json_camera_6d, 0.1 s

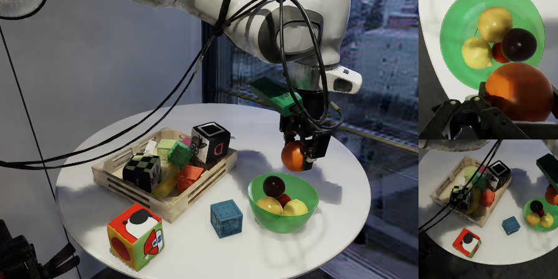R 195 42 643, 0 88 48, -30 -46 84, 69. Camera 492, 0 -88 -48
{"arm": {"position": [0.195, 0.042, 0.643], "rotation": [-0.954, 0.143, -0.265, -0.301, -0.458, 0.836], "gripper": 0.069}}

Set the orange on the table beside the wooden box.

{"arm": {"position": [0.193, 0.027, 0.666], "rotation": [-0.954, 0.154, -0.259, -0.301, -0.465, 0.833], "gripper": 0.029}}
